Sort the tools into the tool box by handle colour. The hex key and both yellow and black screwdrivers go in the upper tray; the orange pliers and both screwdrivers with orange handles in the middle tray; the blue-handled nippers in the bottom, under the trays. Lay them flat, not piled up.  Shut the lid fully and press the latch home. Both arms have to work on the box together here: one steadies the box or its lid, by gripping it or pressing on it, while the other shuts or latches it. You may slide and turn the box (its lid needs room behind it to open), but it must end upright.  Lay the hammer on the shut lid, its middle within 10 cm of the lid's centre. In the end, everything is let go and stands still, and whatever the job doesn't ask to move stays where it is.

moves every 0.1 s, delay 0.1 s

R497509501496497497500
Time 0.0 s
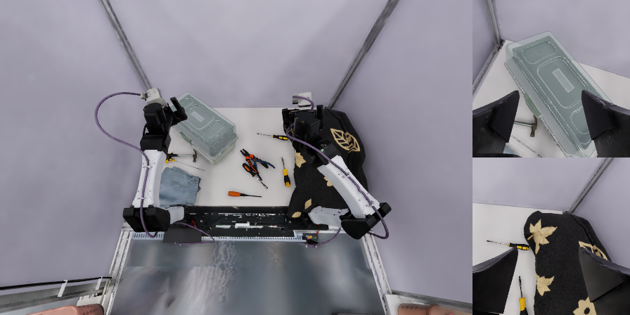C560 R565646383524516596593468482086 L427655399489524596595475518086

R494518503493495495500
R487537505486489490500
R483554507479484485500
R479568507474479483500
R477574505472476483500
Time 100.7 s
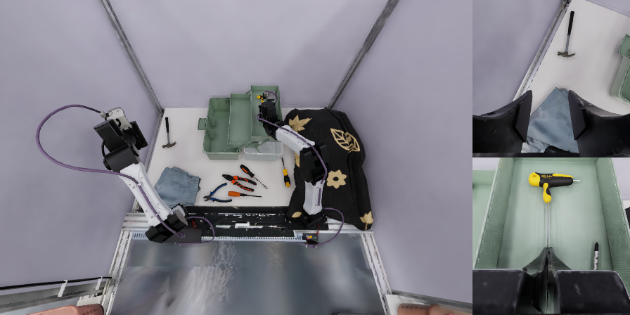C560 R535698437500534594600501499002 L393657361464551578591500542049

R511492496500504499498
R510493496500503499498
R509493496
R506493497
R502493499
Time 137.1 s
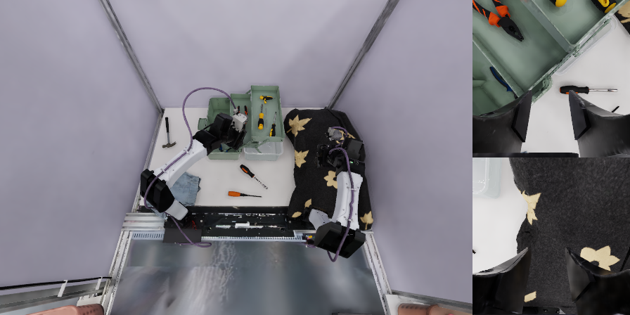C560 R596697360494571570600501507048 L499689380554563556571501430050

L498581416488543519500
L495581419489543518500
L492576425491542515500
L491569430492540512500
L491560439494537509500
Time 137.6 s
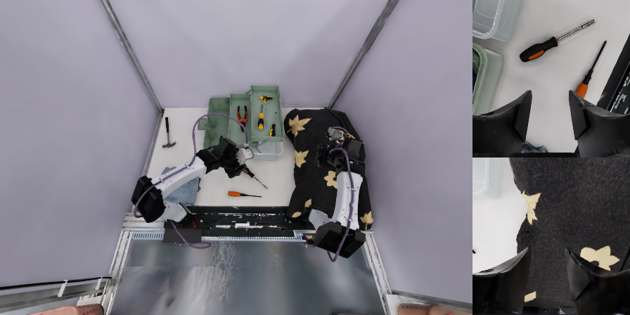C560 R596697360494571570600501507048 L498713351559578522531503405050

L492554446495534507500
L494545456497529504500
L495540464497525503500
L496528475497518502500
L498520483497512502500
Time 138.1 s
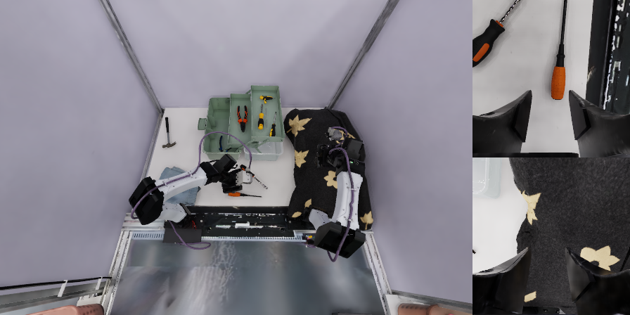C560 R596697360494571570600501507048 L495728336558582501498502400050

L498515487497508502500
L497515487496506503500
L495516486495506504500
L494516486494505504500
L494515487494504504500
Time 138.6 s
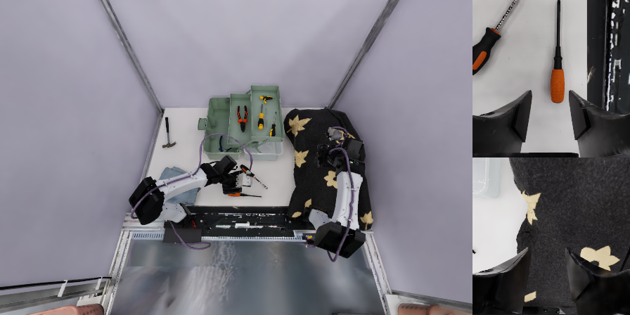C560 R596697360494571570600501507048 L496728335559581499492505400050

L495513490495503504500
L496510493496501504500
L496507496497500503500
L496503498
L497502499
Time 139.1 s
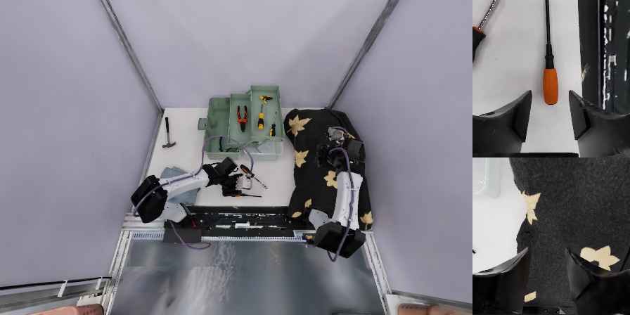C560 R596697360494571570600501507048 L496732332557582494489501401050

L498501500
hold
hold
hold
L499509502
L498519502
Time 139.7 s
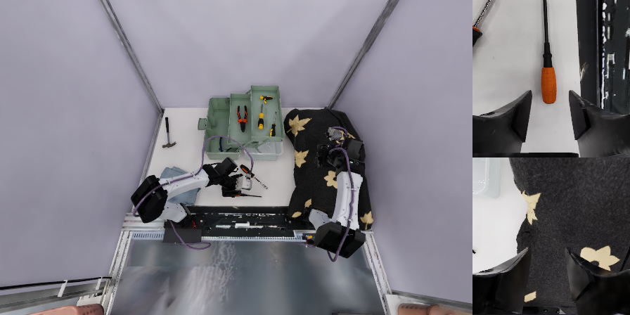C560 R596697360494571570600501507048 L495732332556583493489500401050

L499528503500498500500
L502530507502497498500
L507522511504497496500
L510514513505498495500
L511507513505498494500
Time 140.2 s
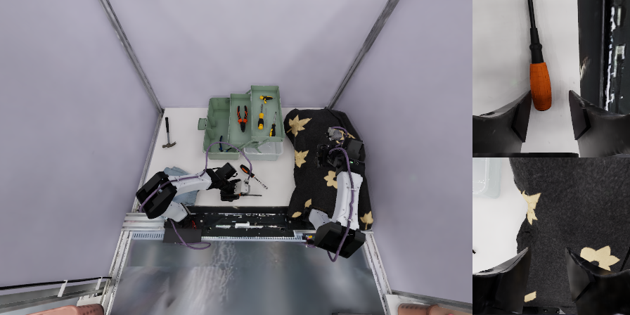C560 R596697360494571570600501507048 L492744330552585490489495401050

L510505512505498495500
L508502510504498495500
L506501508503498497500
L504501507502498498460
L503501506501498499460
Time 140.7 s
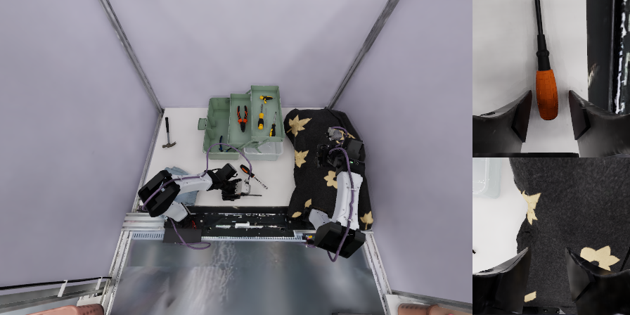C560 R596697360494571570600501507048 L494745331555583493490499401045

L502501505501498499460
L501501504501498500474
L501501504501498500474
L501501503501499500474
L500490503
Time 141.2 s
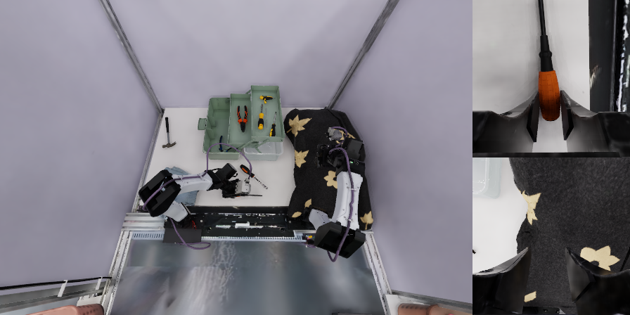C560 R596697360494571570600501507048 L494745332556583494490499400026

L499478503
L498464505498494501490
L498449508495489501490
L497434516492479500490
L493427519488472501490
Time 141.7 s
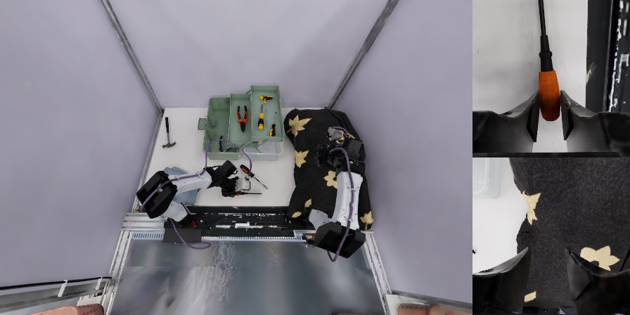C560 R596697360494571570600501507048 L494739333555583494496495400026

L482424518485466503490
L475424514484463505490
L466421511486461506490
L461419509489460506490
L457420512493459506490
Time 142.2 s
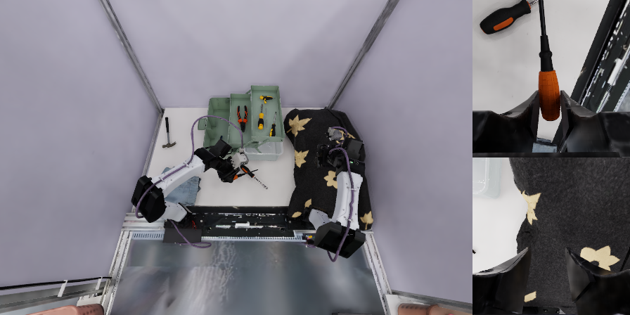C560 R596697360494571570600501507048 L490713344554584505537481409026

L456423514496458505490
L465437524498458504490
L473448533499458502490
L492468549498460499490
L506483564497462496490
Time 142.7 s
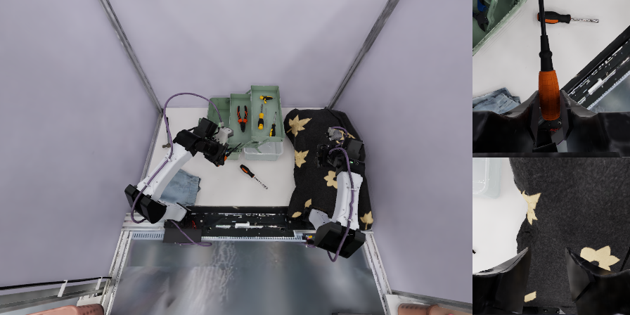C560 R596697360494571570600501507048 L479689356545585527576479438026

L519495572498468493490
L527497578502472489490
L532493577507477487490
L534488575510481485490
L533486568511485485490
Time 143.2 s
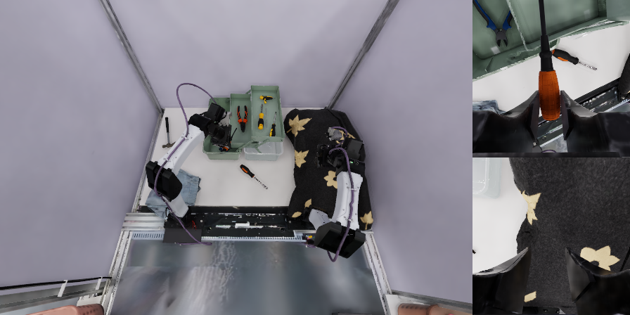C560 R596697360494571570600501507048 L487694380538586533591471471026

L530486562511488485490
L526486551510491487490
L524484543509493487490
L525488535509496489490
L526492529509497489490
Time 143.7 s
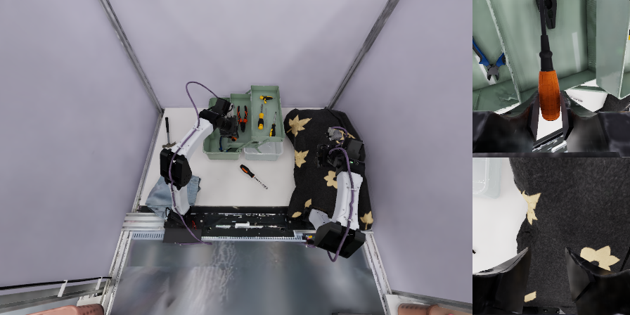C560 R596697360494571570600501507048 L496700397542581540591462483026

L526499521509498491490
L526505513508499493490
L525512506507500495490
L527516502506501497490
L524512504507500497490
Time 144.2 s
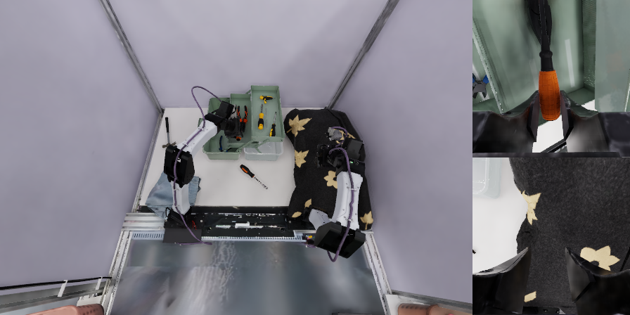C560 R596697360494571570600501507048 L502707402546578543589457485026

L520507505507500497490
L514505504505499499490
L509502504504499499490
L507500504504499500490
L505498504504499500490
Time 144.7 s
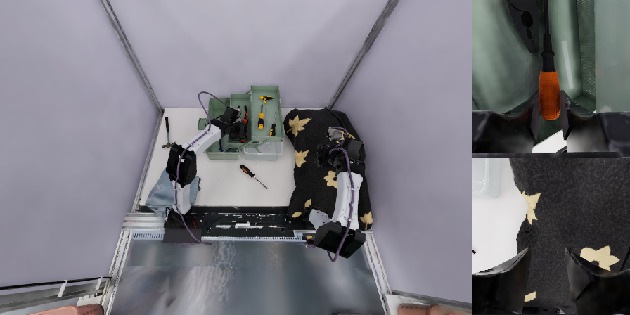C560 R596697360494571570600501507048 L507713401548576544587455483026

L505494505505499500490
L505493505505499500490
L505493504505499500490
L505493504505499500490
L504493504504499500490
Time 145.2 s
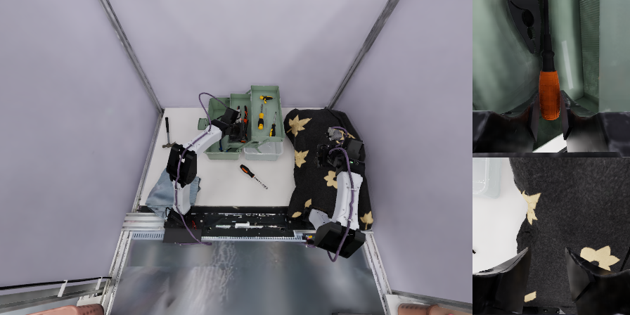C560 R596697360494571570600501507048 L507714401548576544587454483026

L504493503504500500490
L504493503504500500490
L503493503503500500490
L502494503
L500494502
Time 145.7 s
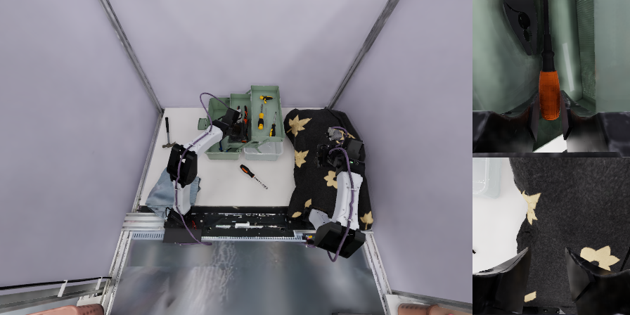C560 R596697360494571570600501507048 L508713402547575546588455483026

L500494502
L500494502
L500494502
L500495502
L500494502
L500494502
L500495502
L500495502
L500496501
L500497501
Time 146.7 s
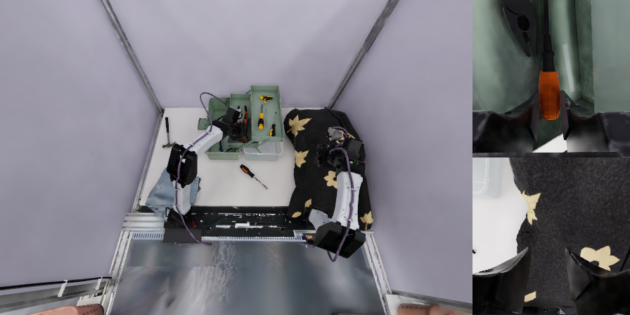C560 R596697360494571570600501507048 L509713402547575547588456482026

L500498500
hold
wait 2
L499499500500500500514
L499499500500500500511
L500499500500500500511
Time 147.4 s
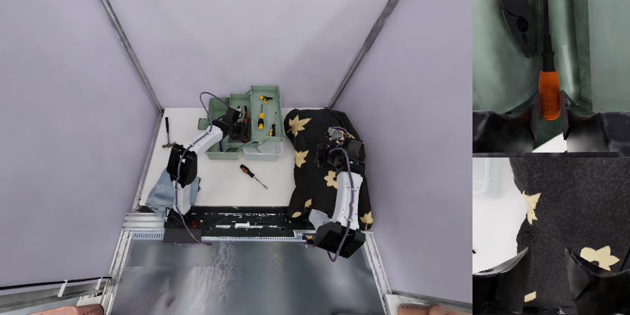C560 R596697360494571570600501507048 L509712402547574547588455482031

hold
hold
hold
L494491500
L489480501
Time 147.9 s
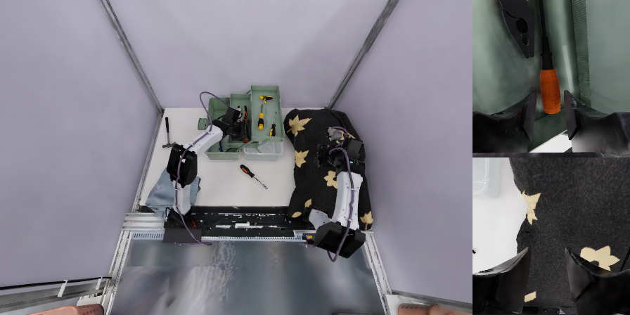C560 R596697360494571570600501507048 L509712403548574547588455482037

L482466502
L475457501
L472458493500505503500
L474462484500510505500
L481475464500521510500
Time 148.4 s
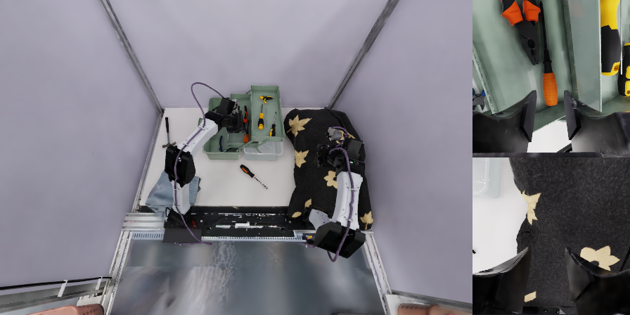C560 R596697360494571570600501507048 L503698407547572551588456481037

L488485450501531514500
L496496436500539515500
L503500427499544513500
L513508423497547509511
L517517422495548507511
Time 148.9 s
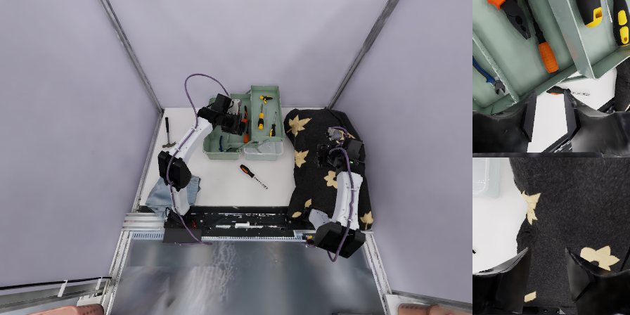C560 R596697360494571570600501507048 L500690393552576539581469450038

L517532429495548507508
L516542435496548507500
L515546445500547506500
L514546451504546505500
L514545458508546504500
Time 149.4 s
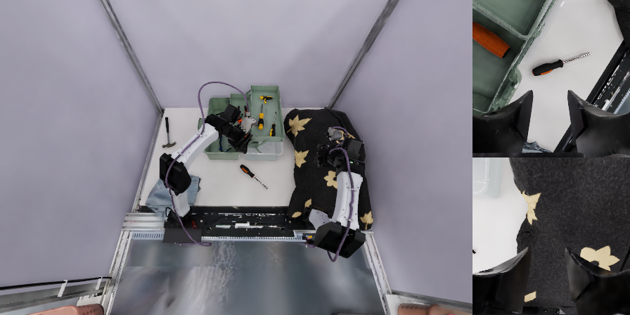C560 R596697360494571570600501507048 L506698374559580511546477414047

L515544463511545502500
L517542470514545499500
L517543474514544497500
L516543479515544495500
L517543482515543494500
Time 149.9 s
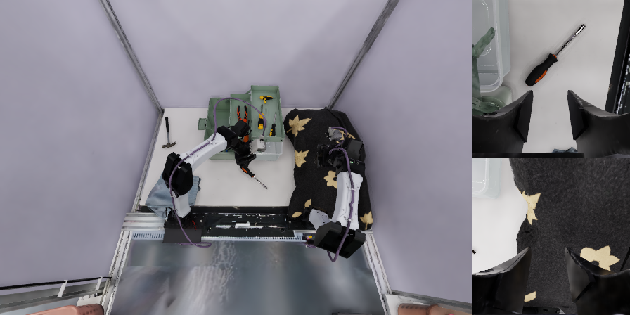C560 R596697360494571570600501507048 L511712363556582494499494400047

L515542485514541493500
L514542486513539493500
L512540487510535493500
L510541487508532494500
L508537486504527495500
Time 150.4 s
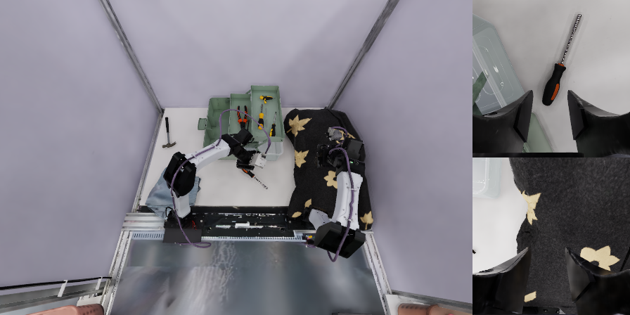C560 R596697360494571570600501507048 L516721363559580488458518411047

L506534485502524496500
L503528484499517498500
L500525483496511500500
L498523482493507501500
L497522481491505502500
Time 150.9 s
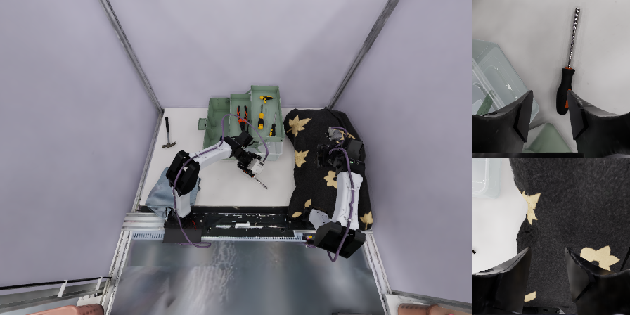C560 R596697360494571570600501507048 L518725364560579486442530424047

L497523481490504502500
L496523480490503503500
L496521482491503503500
L496514487493502502500
L499505492496501501500
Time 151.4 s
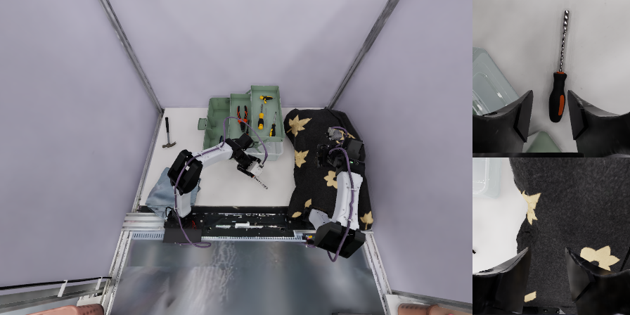C560 R596697360494571570600501507048 L518730361559578479440525424047

L499500495
L498499497
L498500498
L498499499
hold
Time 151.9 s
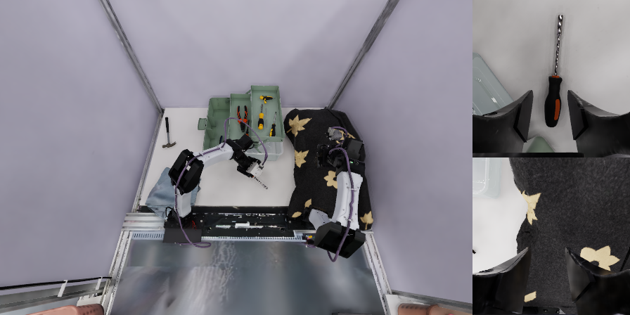C560 R596697360494571570600501507048 L518731359558578477439523424047

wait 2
L500499502
L500498502
L500499502
L500499502
L500499502
L500499502
L500499502
L500499502
L500499502
L502507505501496500500
L503515508501493500500
L503525509501493500500
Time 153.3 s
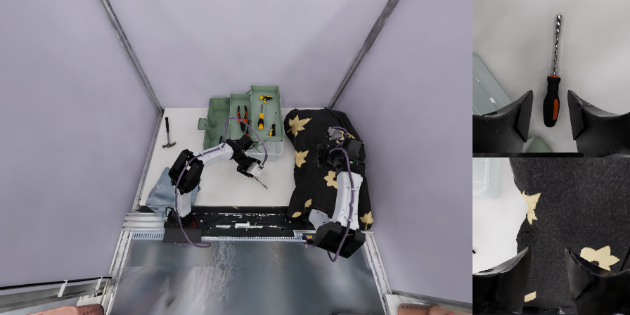C560 R596697360494571570600501507048 L518731359558578477440522424047

L503534508502494500500
L503534507502496500500
L502531507502498500500
L503523507
L503517507
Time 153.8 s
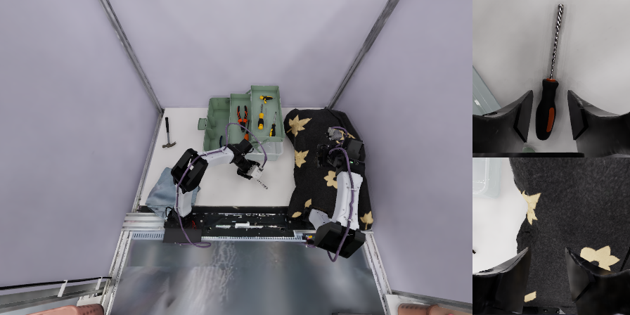C560 R596697360494571570600501507048 L518740359559578479443521420047

L502513505
L501511504
L500510503501499501460
L499510503501499501460
L499510502501499501463
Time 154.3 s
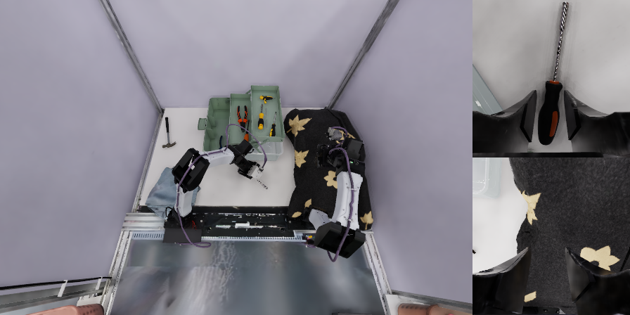C560 R596697360494571570600501507048 L519741360560577480444524421026

L499510502500499501484
L498510501500499502484
L497510500500499502484
L497502500
L497495500
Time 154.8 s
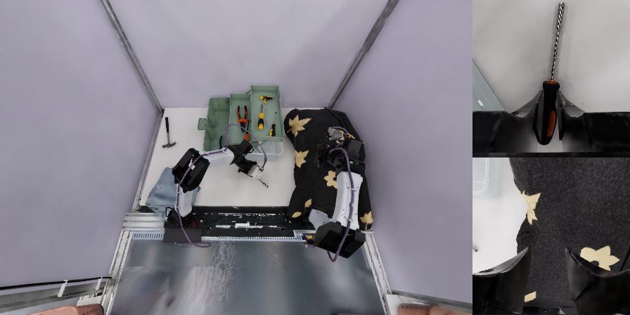C560 R596697360494571570600501507048 L519741361561577481444525421016

L496485499
L496475499
L496475499
L498476500
L502476502
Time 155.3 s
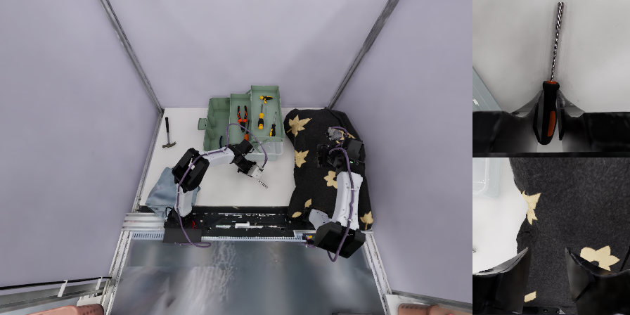C560 R596697360494571570600501507048 L518741360558579480444521420016

L504476504502500498490
L504476504503500498490
L505476505503501497490
L505478505503501496490
L505481503503501496490
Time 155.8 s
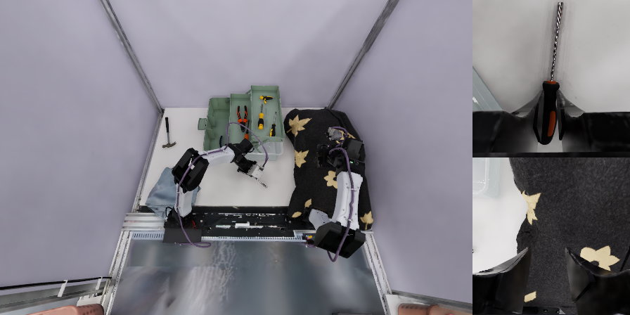C560 R596697360494571570600501507048 L517739360557579480444520420016

L503488502502501497490
L502496500
hold
L501503499
L501503499
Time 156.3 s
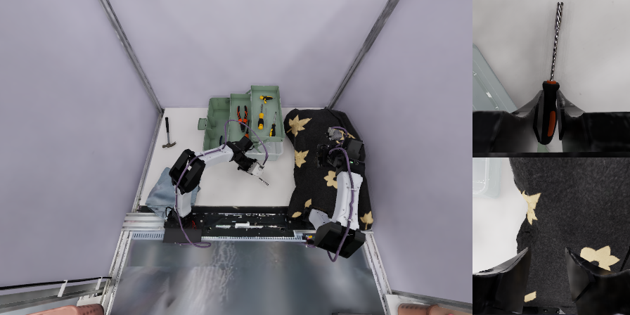C560 R596697360494571570600501507048 L518734361559578482444524420016

L501503499
L501503499
L501503499
L501503499
L501503499
L501503499
L500503500
L500503500
L500503500
L500503500
L500503500
L500503500
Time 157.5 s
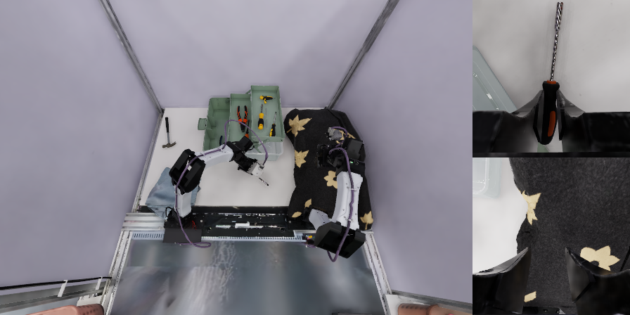C560 R596697360494571570600501507048 L518734361560578481444524421016

L500502501
hold
hold
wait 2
L498500499497488501490
L495500496494477501490
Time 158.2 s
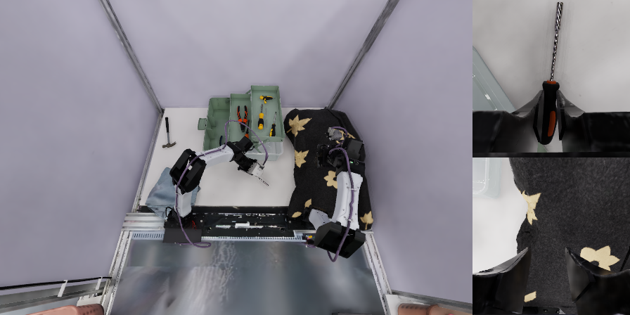C560 R596697360494571570600501507048 L518735361560578481444523420016

L492501494491467502490
L489498492490461503490
L491489498493458502490
L493485502494456500490
L493487503495458500490
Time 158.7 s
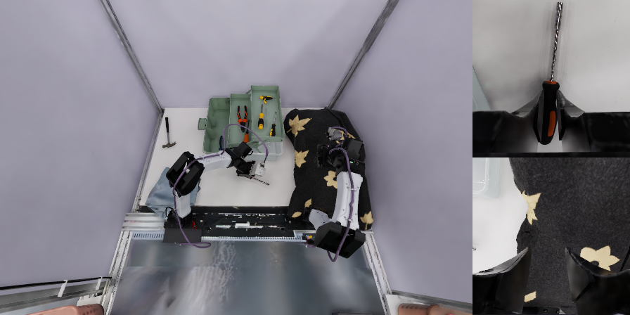C560 R596697360494571570600501507048 L516739357561579491473510404016

L492490503494459501490
L492491503495463501490
L492492503496466501490
L492491504498471501490
L493491504499474500490
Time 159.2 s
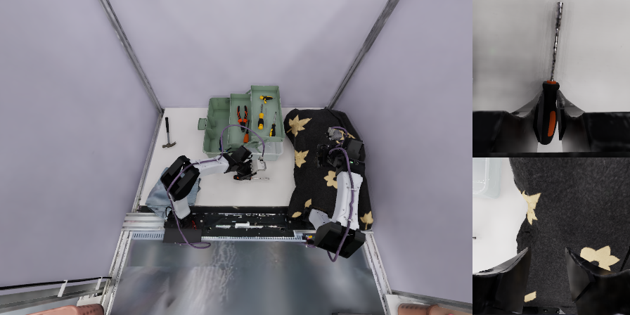C560 R596697360494571570600501507048 L514738355559581507512500401016

L494491505501481500490
L495491505503487500490
L496491506504491500490
L497491506504493499490
L497490505505495499490
